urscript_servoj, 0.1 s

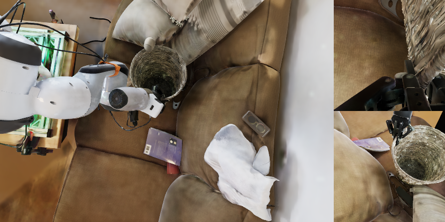R joints -35 46 24 -132 -14 198 -20, 581 -18 400, 43 23 -87, -25 96 13, 11. Camera 612 -225 1406, -2 15 -99, 100 10 0
servoj([-0.6159, 0.8062, 0.4271, -2.3096, -0.2530, 3.4592, -0.3435])
rq_move(224)

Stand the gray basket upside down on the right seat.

servoj([-0.7587, 0.7003, 0.5204, -2.3734, -0.2944, 3.3723, -0.3451])
rq_move(255)
